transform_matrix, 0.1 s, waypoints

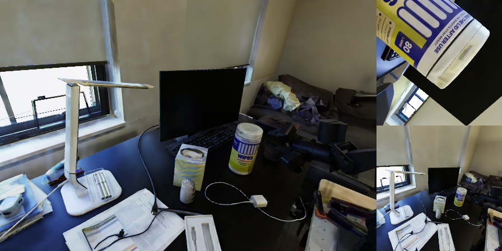R 333 -156 210, 90 -35 -28, 42 48 77, 83. Camera 242 549 558, 51 -73 -45, -79 -61 8
matrix: 0.135 0.423 0.896 0.333 0.808 0.476 -0.347 -0.156 -0.573 0.771 -0.278 0.210; gripper: 0.083

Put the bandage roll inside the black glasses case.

matrix: 0.136 0.421 0.897 0.333 0.810 0.474 -0.345 -0.156 -0.571 0.773 -0.276 0.210; gripper: 0.084
